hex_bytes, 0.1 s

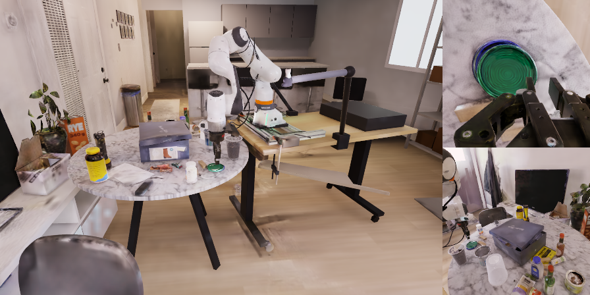R -22 569 1185, 0 100 1, 12 1 -99, 24. Camera 635, 0 39 92, 100 0 0

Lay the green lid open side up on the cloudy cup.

7FA7FA847800800800BA5
